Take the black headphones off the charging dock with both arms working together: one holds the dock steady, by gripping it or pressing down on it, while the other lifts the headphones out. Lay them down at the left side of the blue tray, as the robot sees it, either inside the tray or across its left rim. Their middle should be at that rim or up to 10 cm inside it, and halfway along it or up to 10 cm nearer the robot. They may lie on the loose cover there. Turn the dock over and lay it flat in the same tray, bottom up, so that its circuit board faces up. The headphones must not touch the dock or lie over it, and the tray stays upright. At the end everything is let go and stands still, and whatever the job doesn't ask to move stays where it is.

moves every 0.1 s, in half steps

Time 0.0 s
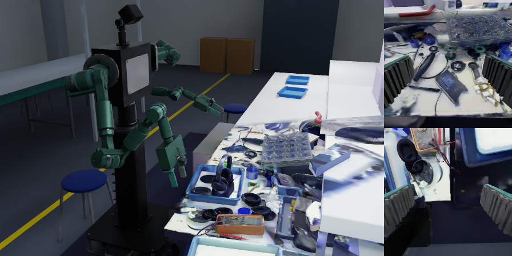C520 R488677582524597491463501407080e423654585 L548674807587539470466502406080e417651854

R502504512499500498460 L498500484502506499500
R503512526499502498460 L502492470508510497500
R508522550498502494460 L501490434513520495500
R511530571497502491460 L500488406516530492500
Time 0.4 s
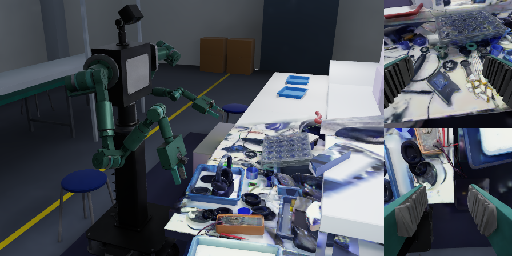C520 R489679589528595489462500407042e421656589 L546675795583541461455507411080e423653856

R513536587498500488460 L499488387518536491500e595530538
R515538593497500486464 L498488373521540492500e622536532
R514540595496502489475e474520539 L497486371523542492500
R514540595496502489486e477512523 L499484368520542491500
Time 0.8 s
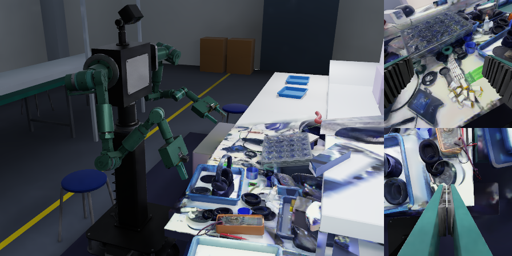C520 R493687608537592485462500408001e416662600 L544673767570544444431521431080e447660859

R514540595495500487500 L499486368520542491500
R514538595495500487500 L503482369520540491500
R514538597496500489500 L504480371520540491500
R514538597496502489500 L503480369518540491500
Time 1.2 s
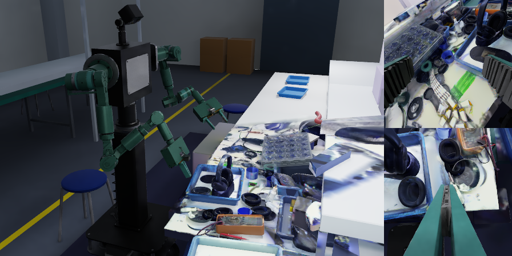C520 R497695627547586481462500407000e411666612 L541672737551551431414533461080e478664847

R514538597495502487500e482510560 L503480369518540491500
R514538597495500487500e485506557 L502478367517540489500
R517536594496500489500 L505480368517540489500
R521534586496502489500 L505480368518540491500
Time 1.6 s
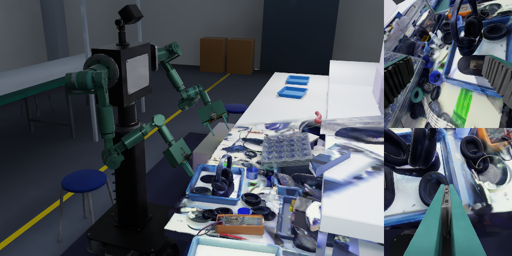C520 R501703646555580477462499408000e408667625 L539672709531560426409541495080e504658825

R529530573496502489500 L506478370518538491500
R534526564498500488500 L502478367519540493500
R540524556496500489500 L503482380517536494500
R544522550497502491500 L504480390512532493500
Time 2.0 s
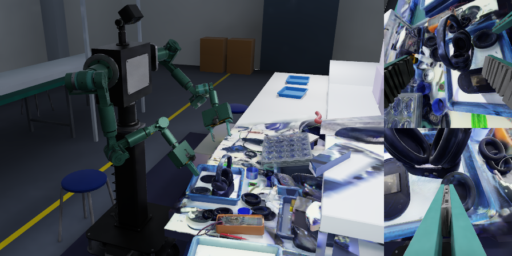C520 R509709659561575474462499408000e409666635 L538670682513570429414543528080e519644801

R540522545497502492500 L503482420509522495500
R537520542497500492500 L507484450505512496500
R524512530500500494500e527490509 L506486476501506497500
R513506519e525492499 L509490497
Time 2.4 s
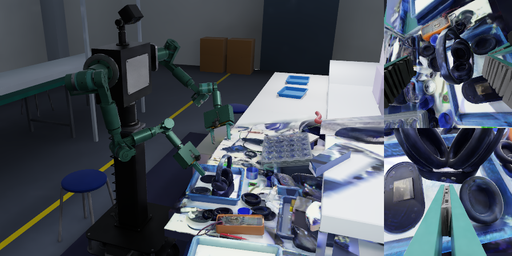C520 R516713666565571473462499408000e414664640 L537669672507572431418543537080e521636790

R508502510 L510494503
R502500506 L510494503
R498500505 L510494503
R497500503 L511494500
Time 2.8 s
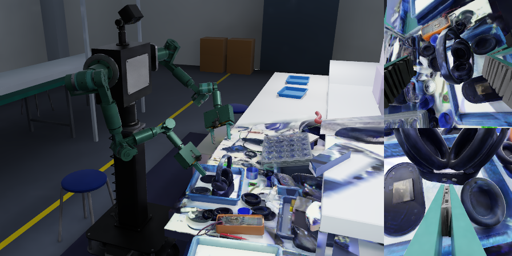C520 R517713666565571472462499408000e416664640 L537669673507572431418543537080e522636790

L506496500
L503498501
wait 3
R508504497 L504504494500500500479
R513508495 L507512489500500500479
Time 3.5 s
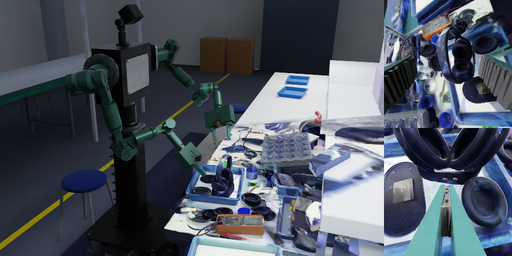C520 R517714667565571473461500408000e417663640 L539670672508572431418543537067e521636789

R526518488501500504500 L508524476500500500488
R537526484503500508500 L512534468
R541528483503500508500e550484484 L514542463
R541530483503500508500e551482483 L515544458
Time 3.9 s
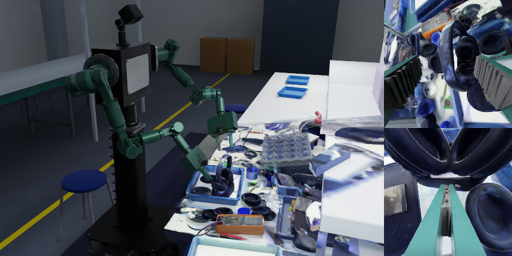C520 R525719664561575474461500408000e424661639 L542678665508572431418544536061e519635784

R532526484502500506500 L513540461
R523524492 L508534463
R509518497 L504528471
R499514498 L501520478
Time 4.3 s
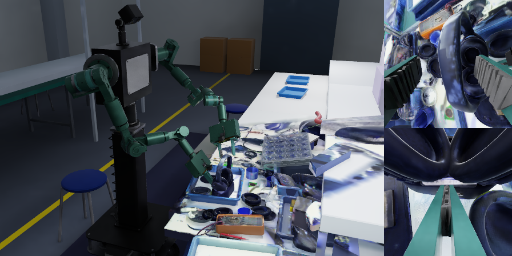C520 R529724662560576475461500408000e428659638 L544684659508572431418544536061e515632777

R495512498 L499512485
R493508498e504500488 L501508491
R495506498e508498486 L500504496
R496506500 Le510492505
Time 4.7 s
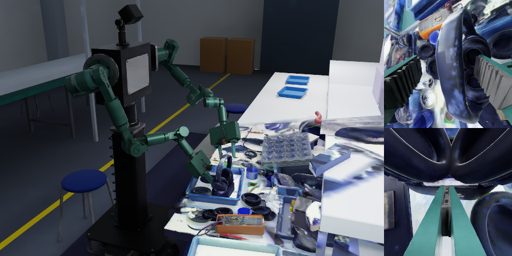C520 R529724662561575475462500408000e429659636 L544686657508572431418543537060e514631775

R496504500 Le510492505
hold
R497504499
R498504501
R496504500
R496502500
hold
R497504499
R497504499
R497504499
R498504501
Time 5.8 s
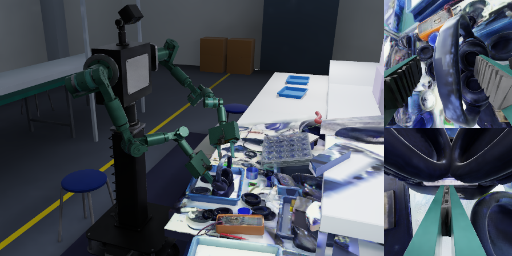C520 R529724662561575475462500408000e429659636 L543686656507572431418543537060e515630775

R496502501
R496502500
R497504499
R497504499
hold
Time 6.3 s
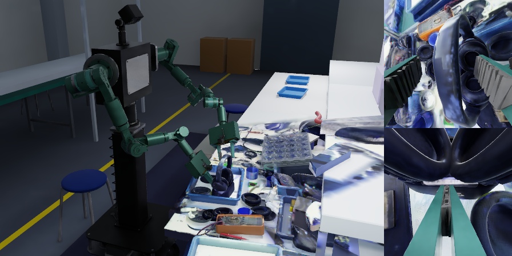C520 R529724662561575475462500408000e429659636 L543686656507572431418543537060e515630775

L500500500500500500460
L500500500500500500460
L500500500500500500460
L500500500500500500460
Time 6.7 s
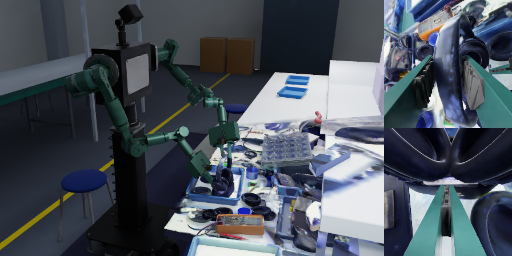C520 R529724662561575475462500408000e429659636 L543686656507572431418543537026e515630775

L500500500500500500471
L500500500500500500477
L500500500500500500477
L500500500500500500477
L500494500
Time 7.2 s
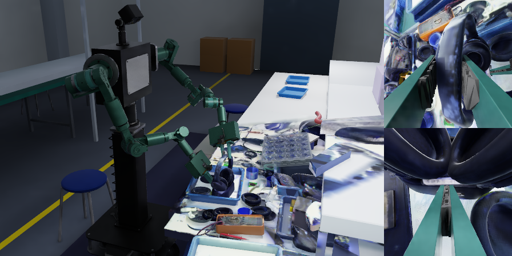C520 R529724662561575475462500408000e429659636 L543686656507572431418543537023e515630775

L500488500
L502468499
L504450499
L519440510498494505490
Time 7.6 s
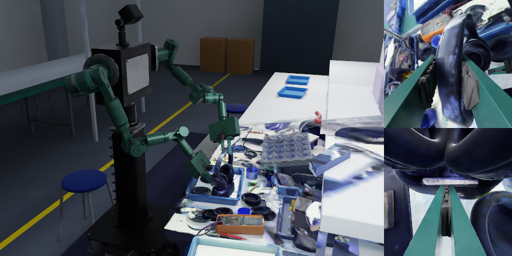C520 R529724662561575475462500408000e429659636 L543679657507573432417542536023e518628776

R498502501 L530438523497490510490
R500494500e512496491 L548460549493480522490
R500488500501502502500e514494491 L564480570489470534490
R496474495503506501500 L559504591487464545490
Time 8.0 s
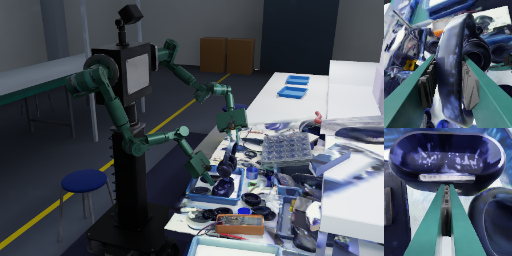C520 R527723661559576474460500408000e430659635 L555670668506569428405527518023e524631787

R491464493505510502500 L555522603485456552490
R481462488509516501500 L530542606485454557490
R474460482511522500500 L515556610485452557490
R479468484518532502500 L494570606485450559490
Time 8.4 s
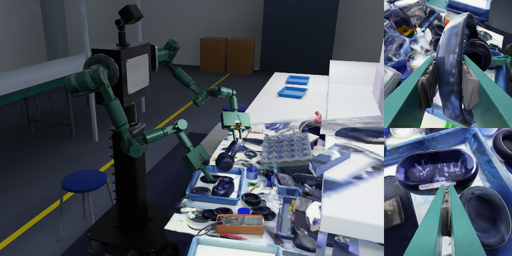C520 R524715658555579472447507416000e429659635 L560679691505562422403484481023e521645809

R487476488522540502500 L482576601483450559490
R495482493525548504500 L468584593483450559490
R505486496529556504500 L459590585483450559490
R509488501531558503500e541470532 L447596571483452559490
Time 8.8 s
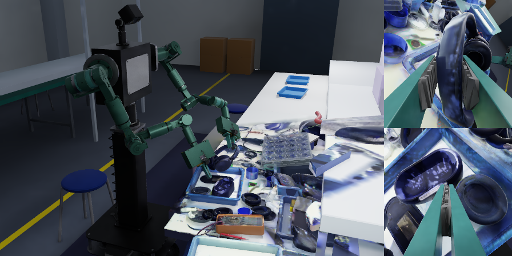C520 R523711656541586470419520445000e432656643 L553696710510555417433442454023e502660827

R509490501531558503500e546468521 L439600561485454559490
R513492506532558505500 L444596546486460550490
R516494509532560505500 L453588534487466541490e405528507
R517496513533562503500 L466564519493478526490
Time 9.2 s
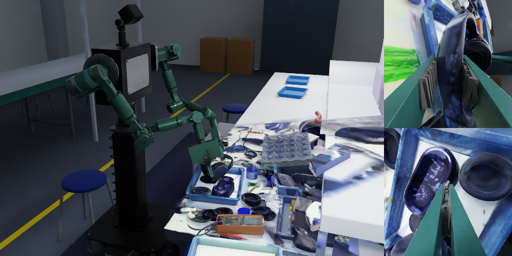C520 R526710657526594477403525494000e442648649 L542715719516551415471420447023e482667832

R520498518533562503500e546462502 L479546508497488516490
R519500517529556504500e546464487 L494522502498494507490
R517500513527550503500 L498510501
R516498509520534501500 L500504500
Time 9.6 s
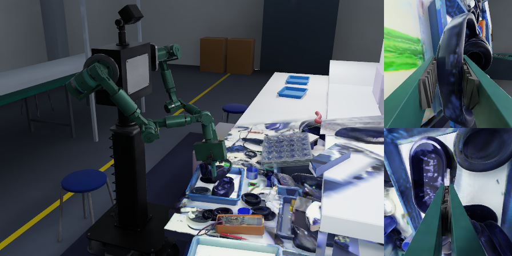C520 R530711660517598489409520537000e449642649 L541719719517550415477418447023e479668831

R508500505511520502500
R503498503504510500500e510496486
Re505500483
hold
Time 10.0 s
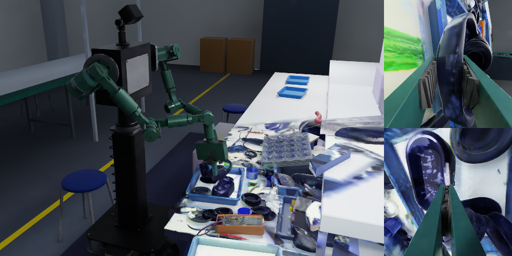C520 R530710661516598492412518544000e451640648 L541719719517550415477418447023e479668831

hold
hold
hold
R500502500500500500534 L500502500500500500540
R500504500500500500534 L500502500500500500540
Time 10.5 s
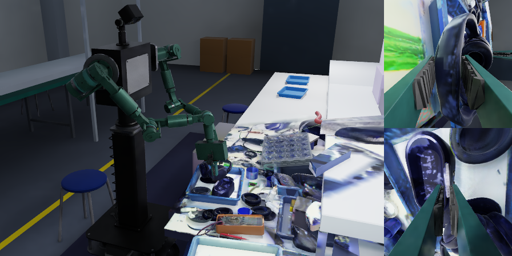C520 R530710661516598492412518544013e451640648 L541720719517550415477418447034e479668831

R502516499499500498527 L501502502500500500540
R503526501499500496515e499508479 L500502504500500500529
R504536500498500494500e498510477 L496492518500500500518
R504546499495498493500 L495482532500500500507
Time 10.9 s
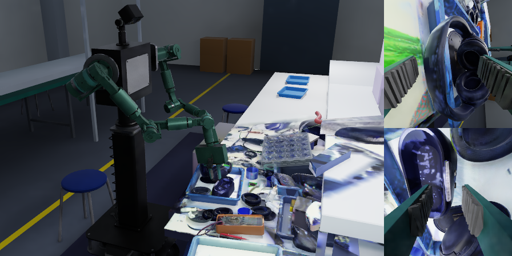C520 R532716661519598491413521544034e451641645 L540718720517549415477418448069e478668833

R502550499 L491464546
R503546501499500496500 L488448555
R503536501 L490436553
R500530500e505498485 L490432548
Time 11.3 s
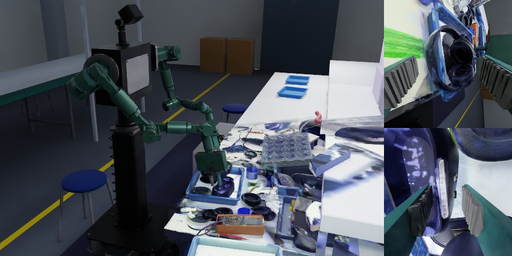C520 R531726661521597489413524543034e450642645 L538705731517549415478417448069e474667843

R502520499e506498483 L495446532
R502512499 L497466520
R500504500 L497484510
hold
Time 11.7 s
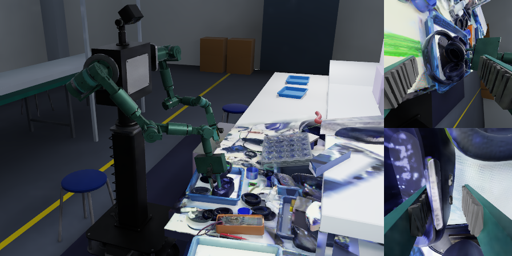C520 R532728661521597489413524543034e451642644 L538698735517549415477418448069e474666847

hold
hold
hold
R500500500499500498466
R500500500499500498466
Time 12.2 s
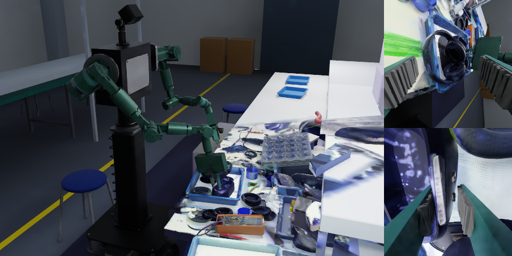C520 R532727661522597489413525543019e451642644 L538698735517549415477418448069e474666847

R500502500500500500476
R500500500500500500487
R500500500500500500493
R500502500500500500493
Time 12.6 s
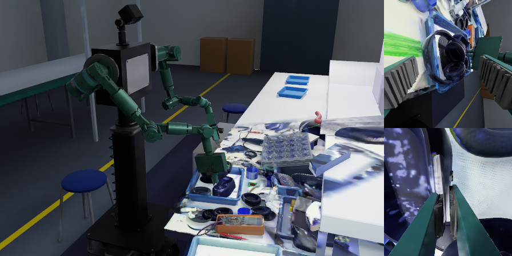C520 R532727662522597489413524543007e451642644 L538698735517549415477418448069e474666847

R500500500500500500494
R500494500
R500490500
R499472498500498500495
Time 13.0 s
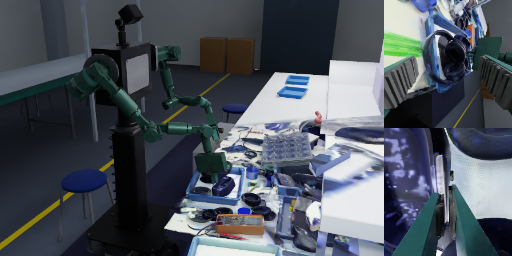C520 R532726661521597489413524543005e451642643 L538698735517549415477418448069e474666847

R499454498
R500450489492478501500
R502448482485458501496e506502459
R504460471482436502496e508504442
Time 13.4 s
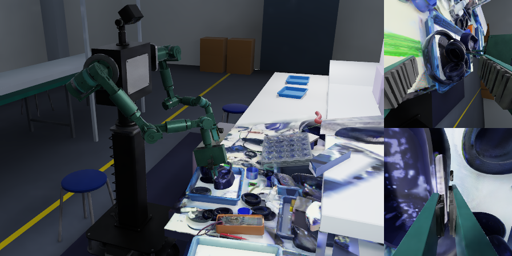C520 R532716659523597488405525519005e451643637 L538698735517549415477418448069e474666847

R506472459475418503496
R507480455472412504496
R509482456470406505496
R515482460465408502496
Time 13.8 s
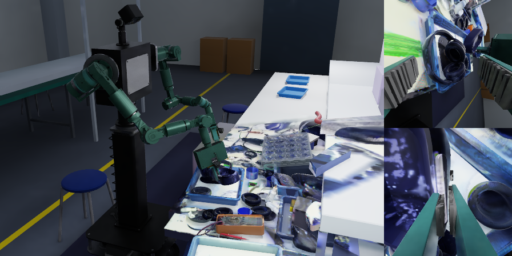C520 R533711650530594484416518448005e452643624 L538698735517549415477418448069e474666847

R520482467460410500496
R527482475455412499496
R531482480452412498496
R533480486452414496496e503490469
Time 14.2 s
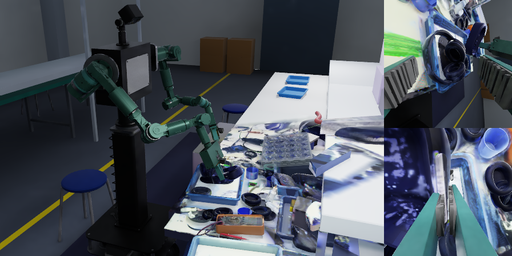C520 R539707645543587478470491405005e455639615 L538698735517549415477418448069e474666847

R533482490449416495496e502492470
R530486500442420494496
R528490511436424494496
R528490524432428489496
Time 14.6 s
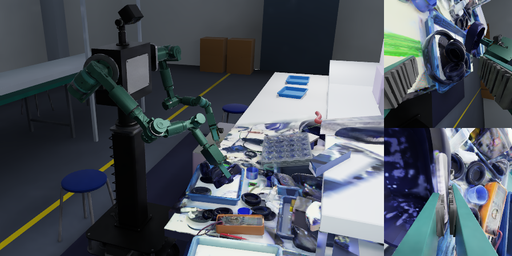C520 R546704645562573473525448419005e456637612 L538698735517549415477418448069e474666847

R525492533429430486496
R518502536427442480496
R513510540426448474496
R507518536441462473496
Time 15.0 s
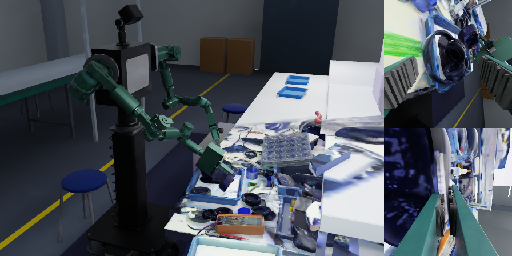C520 R550705652584545470538411473005e455639620 L538698735517549415477418448069e474666847

R497528531456476473496
R496526518473488480496e466534559
R490526514490494489496e472524545
R492518507
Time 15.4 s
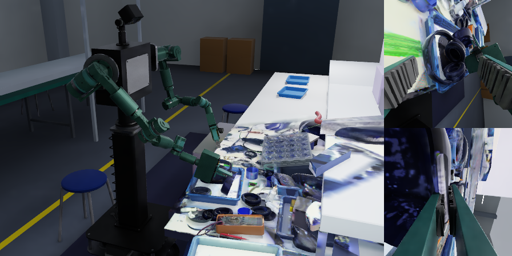C520 R549709655592528471527404491005e450644631 L538698735517549415477418448069e474666847

R496508506
R497504503
R499504503
R499504503
